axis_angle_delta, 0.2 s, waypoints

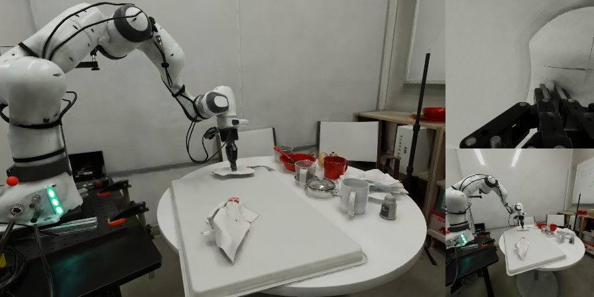R 633 56 69, -11 -33 -94, 32 88 -35, 9. Camera 63 -800 459, 50 82 -28, 84 -53 -5

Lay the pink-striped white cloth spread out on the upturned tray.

position: -3.8 -3.9 1.0; rotation: 0.44 -0.07 0.89 2.2; gripper: 0.0
